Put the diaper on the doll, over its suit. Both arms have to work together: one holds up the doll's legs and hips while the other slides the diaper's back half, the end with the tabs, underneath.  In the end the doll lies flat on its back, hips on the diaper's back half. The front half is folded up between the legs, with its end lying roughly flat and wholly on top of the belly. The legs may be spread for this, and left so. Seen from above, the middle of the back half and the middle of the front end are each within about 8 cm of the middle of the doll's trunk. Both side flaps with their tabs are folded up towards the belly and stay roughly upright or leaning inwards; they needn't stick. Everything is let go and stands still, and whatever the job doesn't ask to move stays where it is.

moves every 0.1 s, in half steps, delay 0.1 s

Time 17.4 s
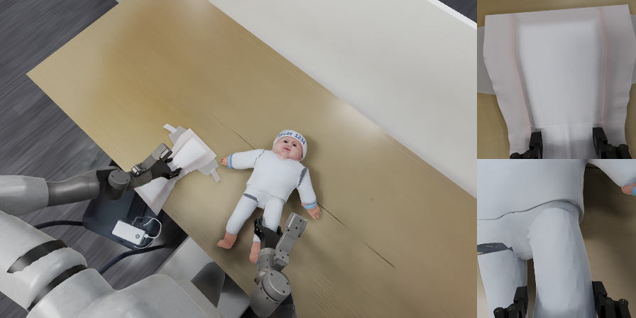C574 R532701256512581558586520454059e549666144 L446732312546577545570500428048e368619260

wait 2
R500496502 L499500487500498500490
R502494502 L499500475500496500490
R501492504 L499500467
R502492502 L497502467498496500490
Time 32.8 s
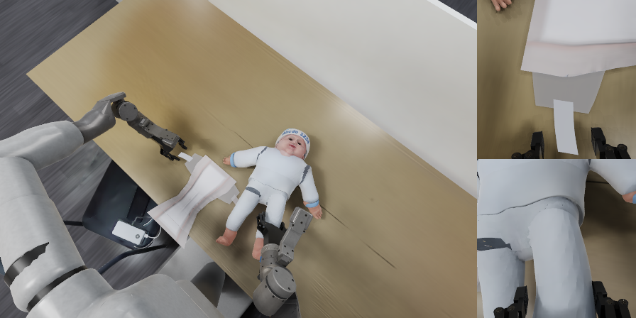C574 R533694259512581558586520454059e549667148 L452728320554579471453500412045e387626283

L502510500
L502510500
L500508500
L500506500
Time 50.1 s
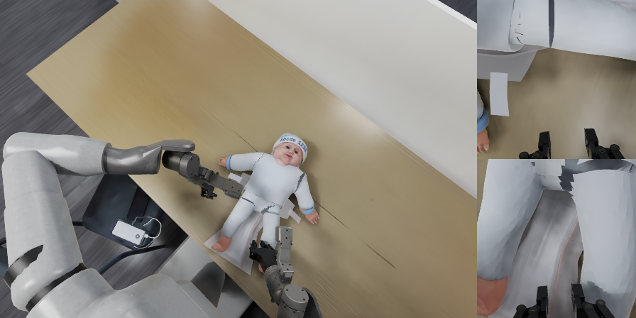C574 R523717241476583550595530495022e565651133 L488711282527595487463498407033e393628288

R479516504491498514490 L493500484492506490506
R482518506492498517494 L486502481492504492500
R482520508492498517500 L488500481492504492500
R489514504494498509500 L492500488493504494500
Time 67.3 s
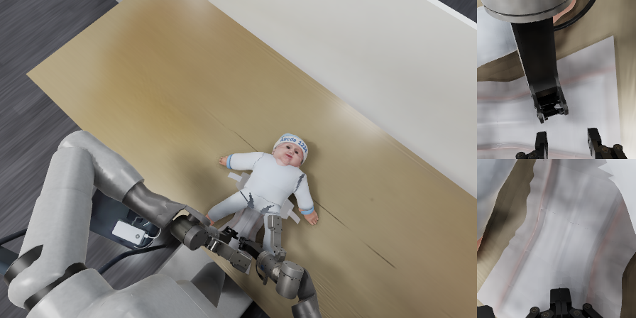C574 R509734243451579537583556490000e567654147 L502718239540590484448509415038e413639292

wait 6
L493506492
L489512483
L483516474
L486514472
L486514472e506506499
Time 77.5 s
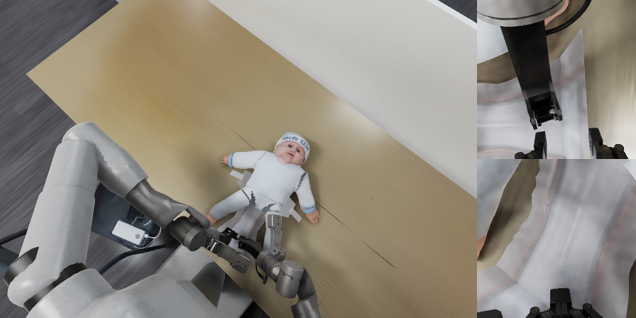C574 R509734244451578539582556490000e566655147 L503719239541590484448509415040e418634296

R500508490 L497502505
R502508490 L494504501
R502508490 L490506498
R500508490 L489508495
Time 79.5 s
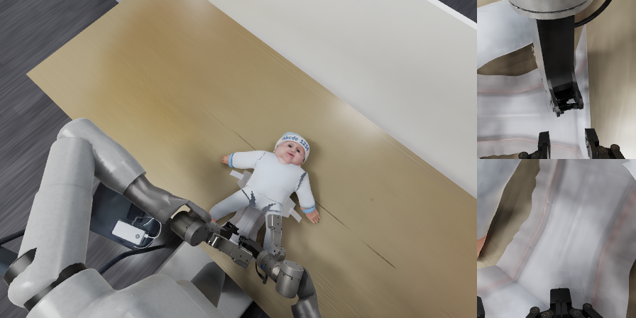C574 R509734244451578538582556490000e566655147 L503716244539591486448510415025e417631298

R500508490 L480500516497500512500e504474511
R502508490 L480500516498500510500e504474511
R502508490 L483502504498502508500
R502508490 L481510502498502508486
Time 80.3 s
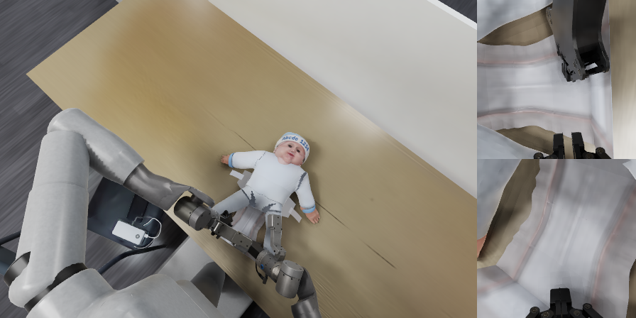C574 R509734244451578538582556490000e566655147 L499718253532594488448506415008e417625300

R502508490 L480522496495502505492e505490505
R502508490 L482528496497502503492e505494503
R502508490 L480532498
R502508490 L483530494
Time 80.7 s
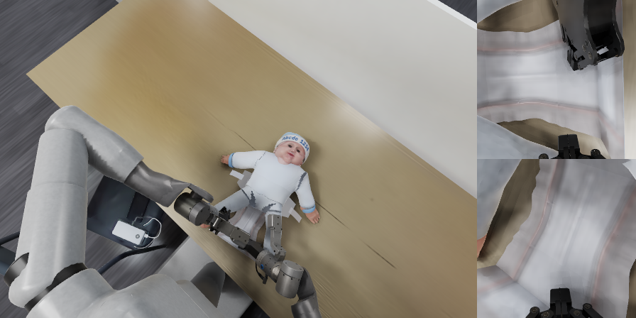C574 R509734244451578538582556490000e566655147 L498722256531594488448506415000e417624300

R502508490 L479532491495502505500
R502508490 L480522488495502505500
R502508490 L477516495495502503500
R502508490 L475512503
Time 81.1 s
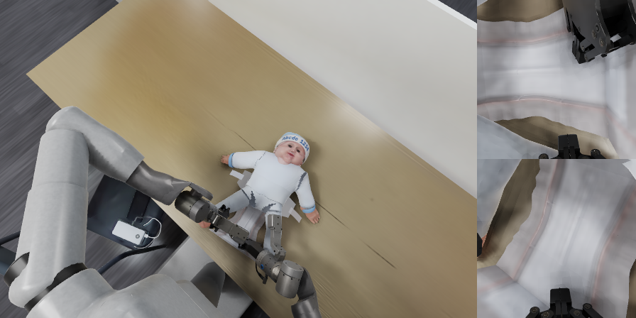C574 R509734244451578538582556490000e566655147 L497725257531594487447506415000e416624300

R502508490 L471514510497500505500
R502508490 L477510503
R502508490 L476510507
R502508490 L473508511
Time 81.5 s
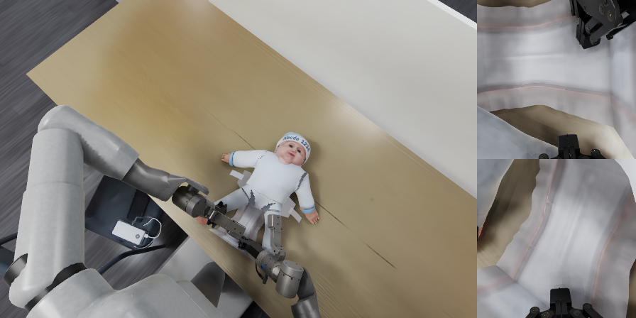C574 R509734244451578538582556490000e566655147 L494726261531594487447505415000e413622299

R502508490 L472508514
R502508490 L476508507
R502508490 L484498490497500503514
R502508490 L491488477497500503513
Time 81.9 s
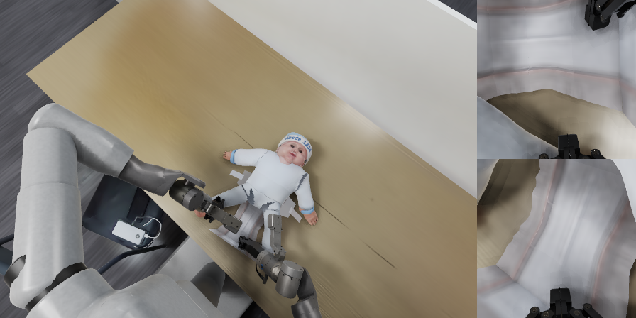C574 R509734244451578538582556490000e566655147 L492727264531594487448506415001e411620299

R502508490 L495480468495502503511
R502508490 L499476469
R502508490 L499478469
R502508490 L496484472
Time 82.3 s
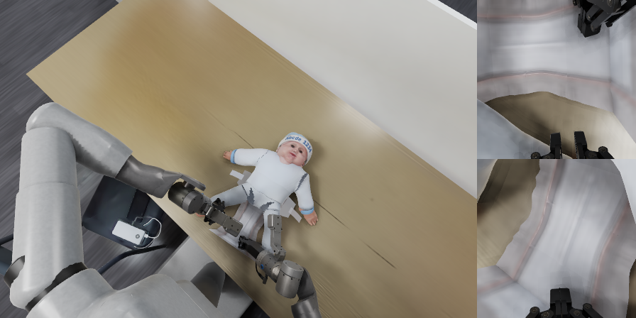C574 R509734244451578538582556490000e566655147 L493722262530594488448506415013e411619299

R502508490 L497488469495502503513
R502508490 L498488463495500503513
R502508490 L501486457496502501508
R502508490 L498488454495502503500
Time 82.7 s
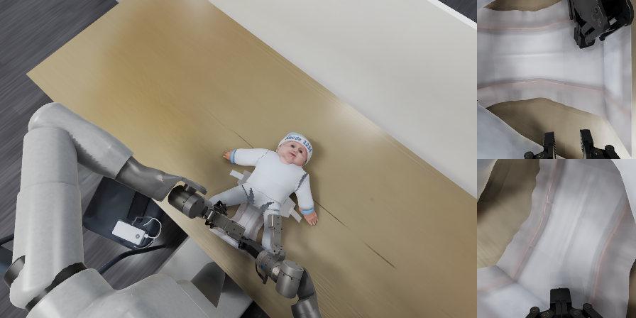C574 R509734244451578538582556490000e566655147 L494719258531594488448506415025e412620300

R502508490 L497488456495502503500
R502508490 L499492457495504503511
R502508490 L500498455495502503511
R502508490 L498500453493502503507
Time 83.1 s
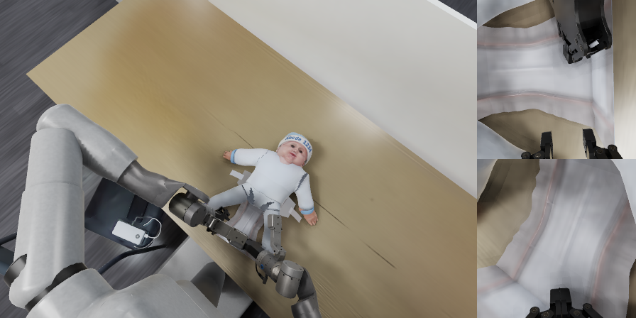C574 R509734244451578538582556490000e566655147 L496717254531594489448507415034e415622300

R502508490 L496500452493504503500
R502508490 L497498458495502503500
R502508490 L496498460495502505500
R502508490 L493500468495502503500e521498505
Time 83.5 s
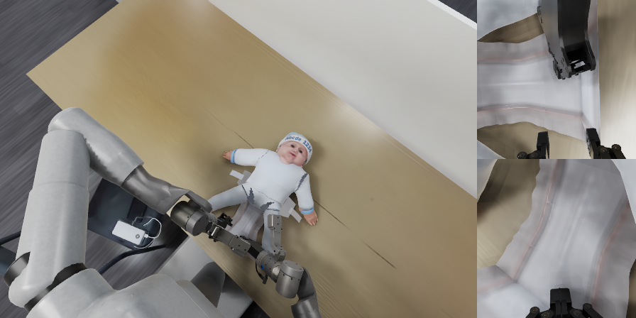C574 R509734244451578538582556490000e566655147 L498716249531594488448506415036e418625300

R502508490 L494502470496502501507e519494506
R502508490 L492504470496504501507
R502508490 L495502468496504501500
R502508490 L492504470
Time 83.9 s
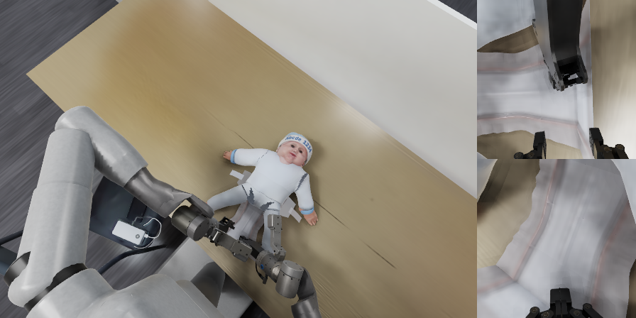C574 R509734244451578538582556490000e566655147 L499716246533594488448507415042e421625300

R502508490 L493504468493502503500
R502508490 L492502470494502501500
R502508490 L491502474e516494503
R502508490 L491502474e519492506
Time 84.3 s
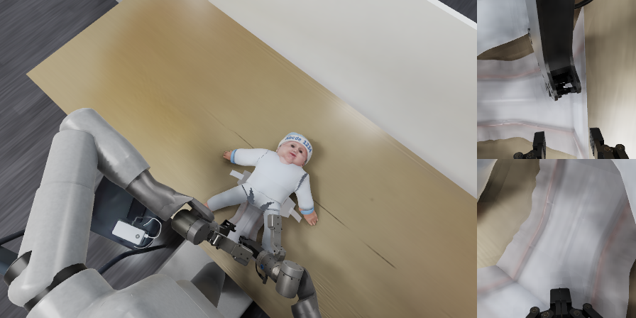C574 R509734244451578538582556490000e566655147 L500715244534593487449507415042e423626300

R502508490 L493504478
R502508490 L491504477
R502508490 L490506479496502501500
R502508490 L490506479496502499500
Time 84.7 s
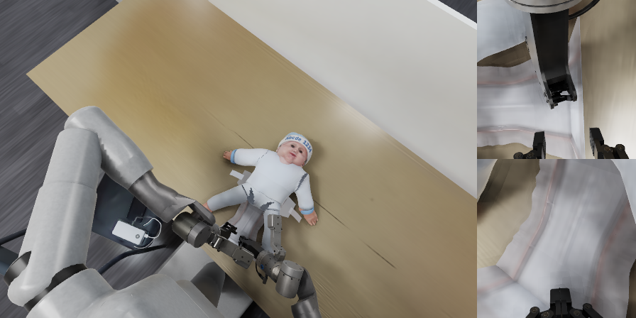C574 R509734244451578538582556490000e566655147 L501715242535593487448508415042e425625301

R502508490 L490508479496502499500
R502506490 L491508477494502499500e504496501
R502508490 L493508478494502499500e503496503
R502508490 L494508482496504499500
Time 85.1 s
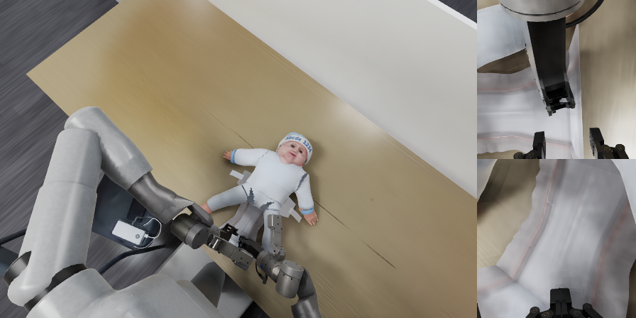C574 R509734244451578538582556490000e566655147 L502716241538591486448509415042e425626301

R502508490 L494508482497504497500
R502508490 L490508481
R502508490 L488508481496502501500
R502508490 L487506483
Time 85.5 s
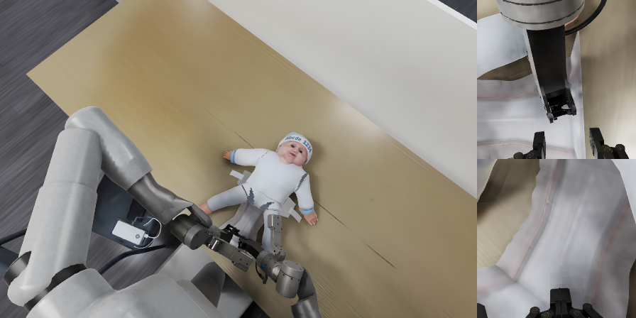C574 R509734244451578538582556490000e566655147 L504716241542590486448511415042e425625301

R502508490 L485506484
R502508490 L485506484495502505500
R502508490 L485506484495502503500
R502508490 L490504490
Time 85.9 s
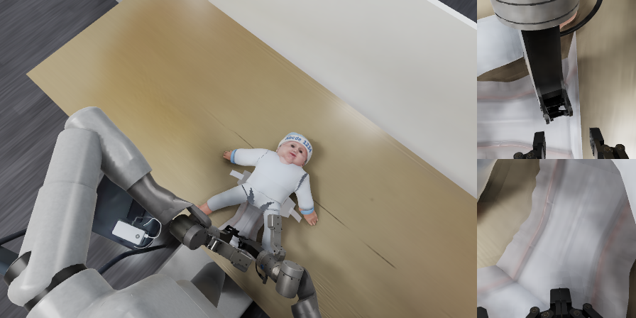C574 R509734244451578538582556490000e566655147 L503717240541590485448510415042e425626301

R502508490 L493502492
R502506490 L497500495
R502506490 L499500496
R502508490
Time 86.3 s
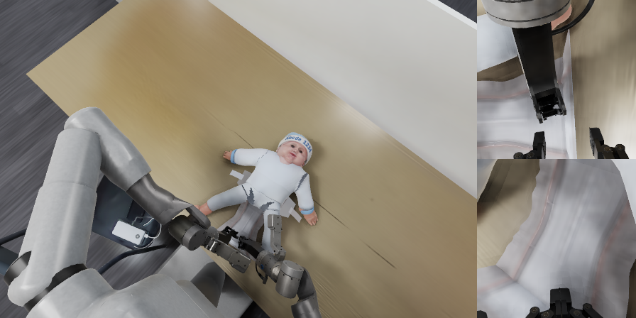C574 R509734244451578538582556490000e566655147 L502717239541590484447509415042e425626301

R502508490
R502508490
R502508490
R502508490
R502508490 L498512498
R502508490 L498524498
R502508490 L498522502
R506496491 L499516504
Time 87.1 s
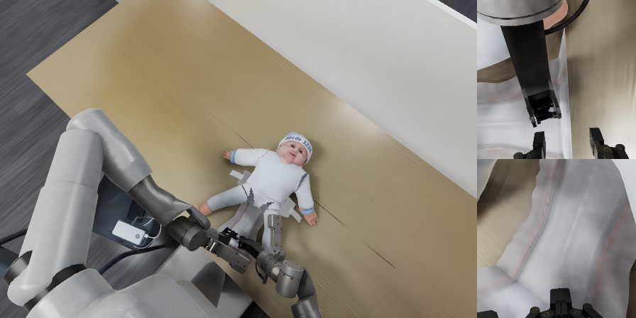C574 R509734244451578538582556490000e567654147 L502720238540590484447509415042e425627300

R510484492 L501516504
R513474497 L503520505
R511472505 L501516504
R511472505 L501508504502500500486
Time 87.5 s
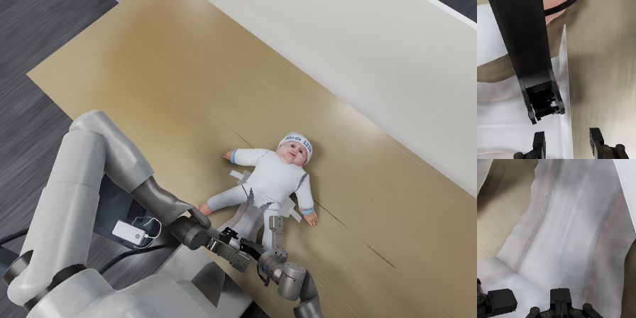C574 R510731242451579537583555490000e568653146 L502723238541590484447509415042e426628300

R511470505 L501504504502500500486
R513468507 L501502504500500500491
R511472506 L501502506
R514474503 L503500507502498500486
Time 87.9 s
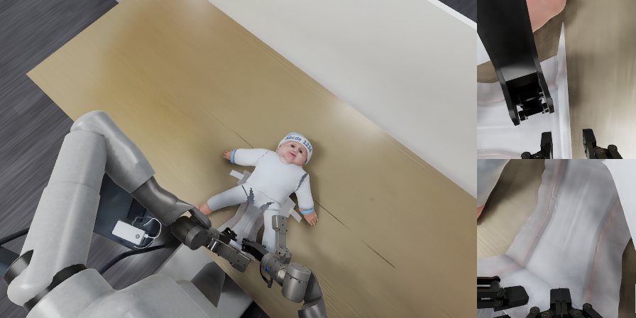C574 R512726243451579537583555490000e569651144 L502723238540590483447508416029e426628300

R516472499 L504500509502498500486
R519470498 L503500503500500500491
R519472498 L503500503
R516474499 L503498503
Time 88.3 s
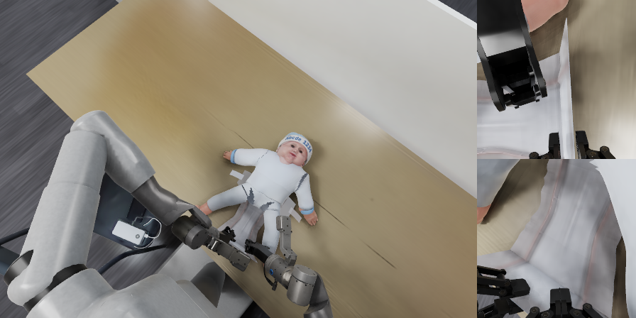C574 R515721241451579537582556490000e571649143 L502724239540590484447508415016e426628300

R514476501 L503498503
R512478501 L503498503
R512482501 L502500502500500500485
R512482501 L500500502500500500485
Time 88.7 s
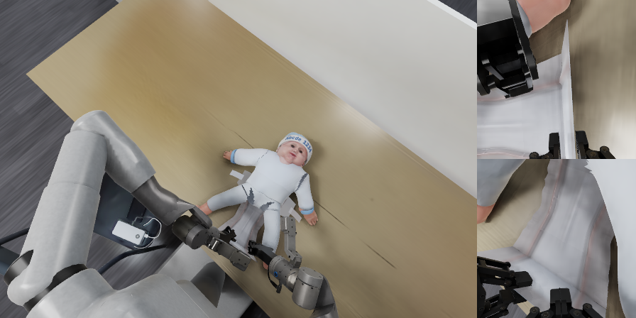C574 R517718241451579537582556490000e572647142 L502723239540590484447509415007e426628300

R510482500e515480499 L500500502500500500494
R510484500e516480501
R510486500
R506484501
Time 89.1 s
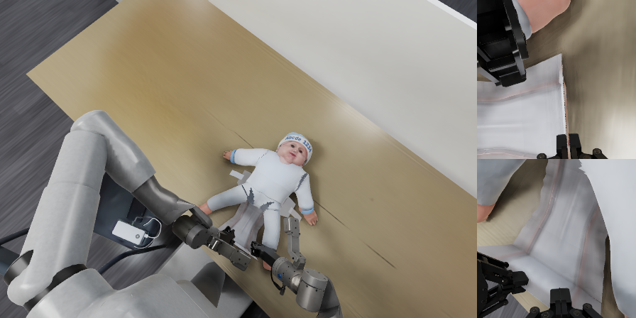C574 R519716240452580537583555489000e574644141 L502723239540590484447509416003e426628300

R504486501
R506486501
R506488501
R505488503
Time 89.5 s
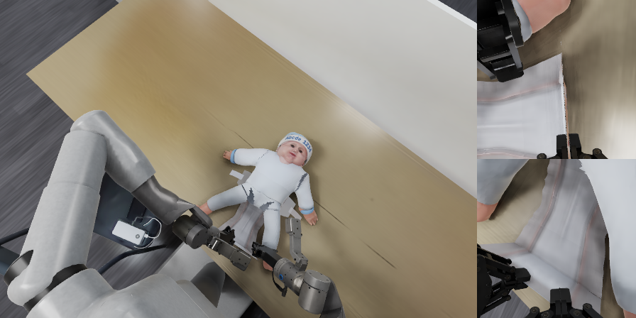C574 R520714240451579537583555490000e575643141 L502723239540590484447509415003e426628300

R506488501
R508488502e510484500
R506488501e512484501
R506488501 L502500500
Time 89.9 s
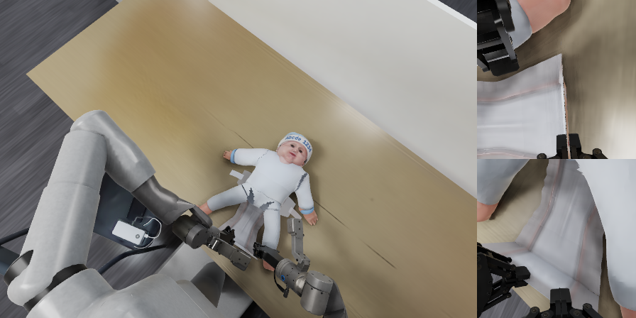C574 R521713240452579537583555489000e576641140 L502723239540590484447509415003e426628300

R504488501
R504488501 L502500502
R504486501
R503488503
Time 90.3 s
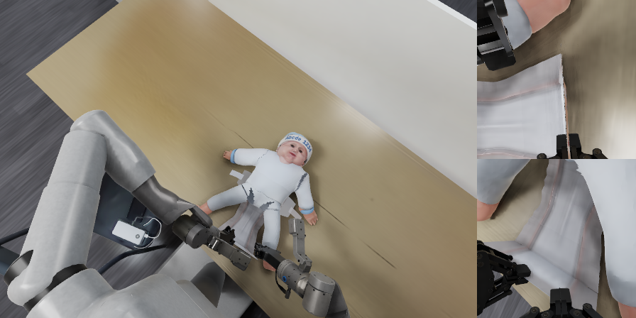C574 R521711239451579537583555489000e577640140 L502723239540590484447508416003e426628300

R503492505
R502494502
R502496502
R502496502
R502496502
R500496502
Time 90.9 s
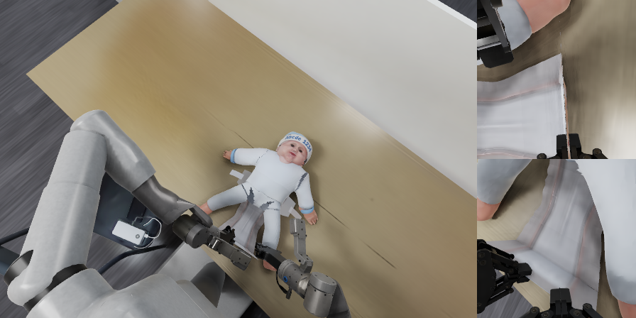C574 R522711239452579537583555490000e577640140 L503723240540590484447509415003e426628300

hold
hold
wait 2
R512498501 L502490502498500502498
R525496499 L505478507493500505498
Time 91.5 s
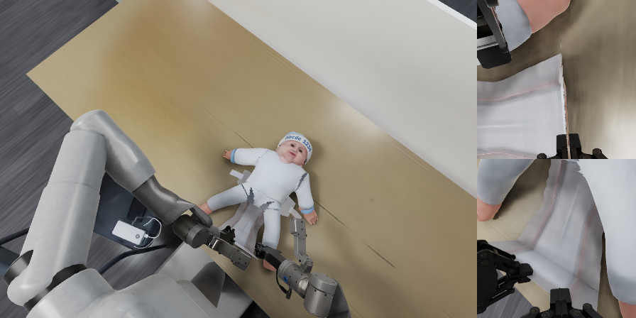C574 R522710239451579537582556490000e577639140 L503723240539590483447508416003e426627301

R533498501 L508472512491500504498
R533498501 L510470512493500505498
R531496501 L510470512493498505498
R525498499 L508478510
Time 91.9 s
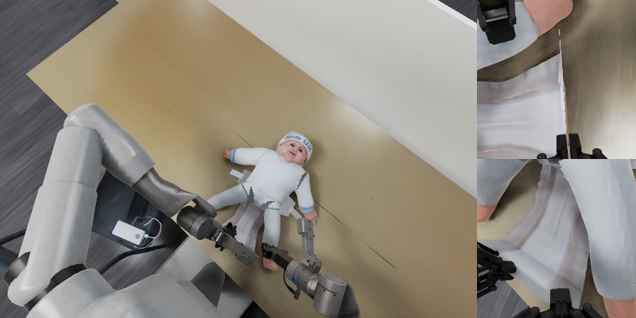C574 R528709239451579537582556490000e578637139 L504717242536591478447500415003e425623302

R525498499e510480500 L506480510496500501498
R527498500e512478501 L506478510495500503498
R533498501 L507474514495500503498
R531498499 L507474514495500503498
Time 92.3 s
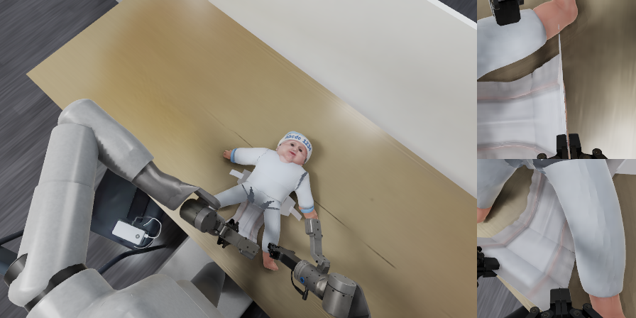C574 R533708240451579537582556490000e580634139 L505713244534591475447497415003e425620302

R531498499 L507474514495500503498
R522500501 L506482510
R520500502 L508482510498498502498
R520500500e509484504 L506480510495498503498
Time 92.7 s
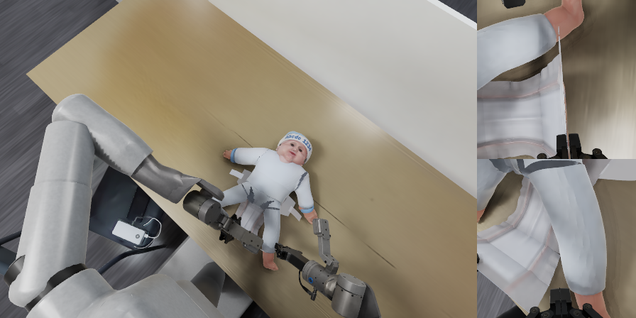C574 R538708239451579537582556490000e581632139 L507709246533590473447494415003e424616303

R526500502e511480505 L509476516495500503498
R526502502500500498500 L509476516
R524502503 L509476516498500502498
R516502501 L504484509
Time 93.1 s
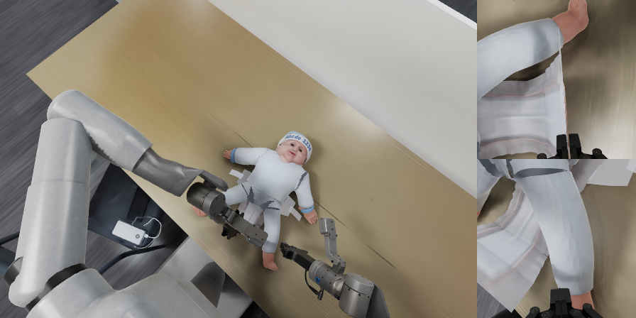C574 R542708240451579537583555490000e582630139 L509704249531590471447491416003e424614303

R514504503503494497514 L508486512497500503498
R514506503508490493507 L509484514495500503498
R513506505508490493500 L512482521496498501498
R511506505507488495500e510486512 L512482519496498501498
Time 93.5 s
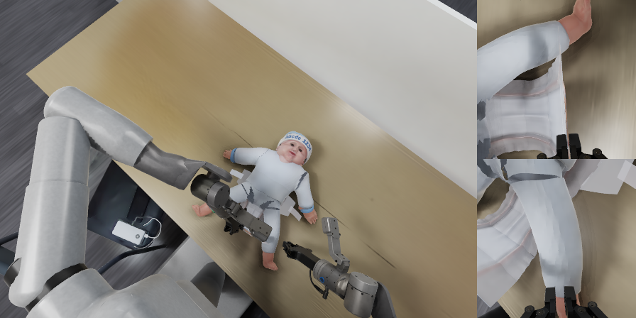C574 R545709240452579538585552498005e583629140 L511701253530590468447488416003e424611304

R513506507508488493500e510484512 L514484521497500503498
R511504505503492495500 L509488514
R507504506505494497505 L509490514498500502498
R507508508508490493505 L509488516
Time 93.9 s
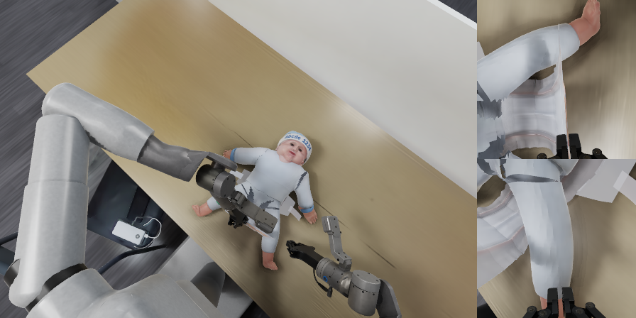C574 R548709242453579538587549506006e584627142 L513699256529590467448485416003e425609304

R505510507508488493500 L514488521498500502498
R504508509507490495500 L514486521496500501498
R506508510508490493500 L514486521496500501498
R503506507505492495500 L511490515
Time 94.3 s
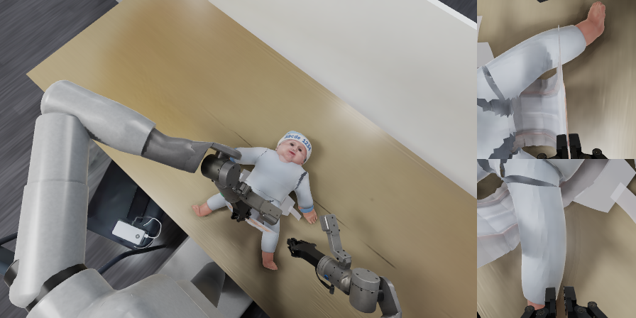C574 R549711243454580539589544516008e584627143 L515696261528589464448483417003e426607304

R503506507505492497505 L511494515498500502498
R505508507505490495505 L513496517495500503498
R507508508506490493500 L516496522
R504508509508488493500 L516496522495500503498
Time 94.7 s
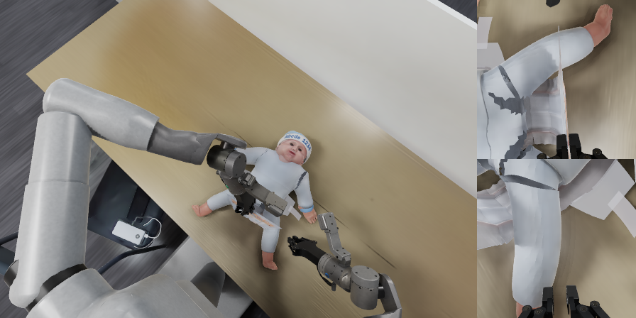C574 R550712244454580539589539523013e584627145 L518695265527589463448481417003e428606304

R504508509508488493500 L514496521495500503498
R503508507505492497500 L511498517
R505508507505492497500 L509500514497500503498
R507510508508488493500 L511504517495500503498
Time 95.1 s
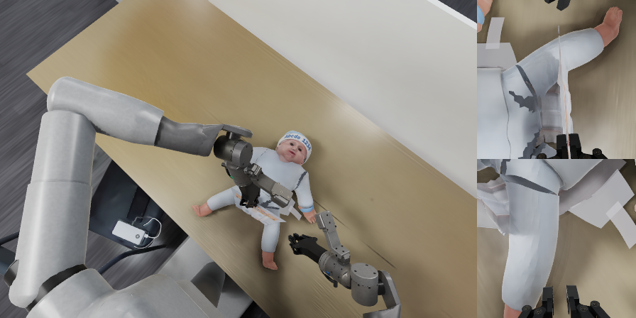C574 R552714246455580540588535531013e585627147 L521694269525588460449478417003e431605305

R506510510510486492500 L513504523495500503498
R506510510508488493500 L514504521495500503498
R505508507505490495500 L513504517497500503498
R508510510510486492509 L509508516495500503498
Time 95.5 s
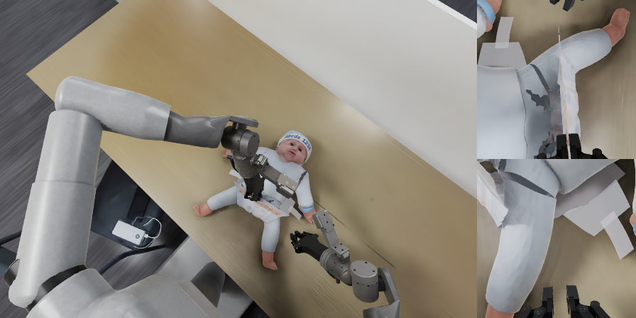C574 R553715248455580540587528541013e585627149 L524694274524588458449474418003e435605305

R509514514513480488509 L510512519495502503498
R510516512512482490505 L511514517495500503498
R511514515513480488505 L508514512495500503498
R515518516513476486500 L506514511495500503498
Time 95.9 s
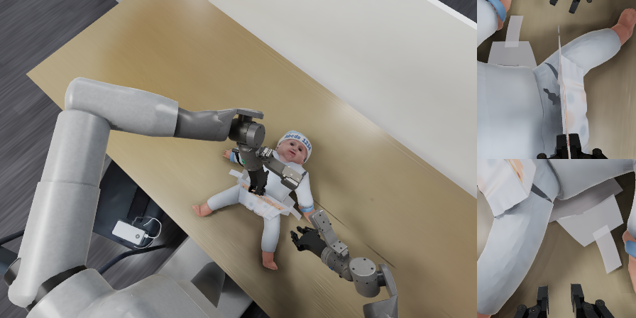C574 R556718251456580542582516555023e585628152 L526696278522587456450471419003e439605304

R509512514512482490500 L504512509495500503498
R510516512510484490505 L502508502
R509522514513480488505 L500506500
R507518514512480490500 L498504498
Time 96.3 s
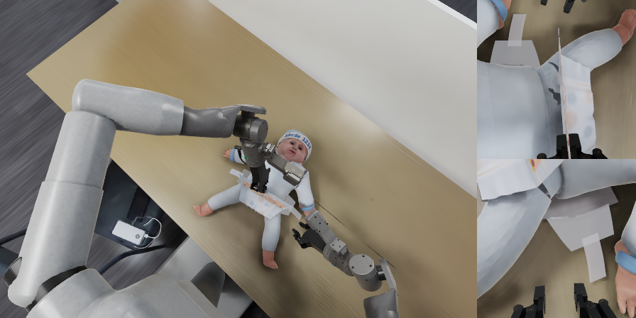C574 R558721254457579544573503568029e585629155 L527697279522586454450469419003e441606304

R504522509505490495500 L497504497
R502526511 L497504497
R497530512 L497504495
R498532510 L497504495
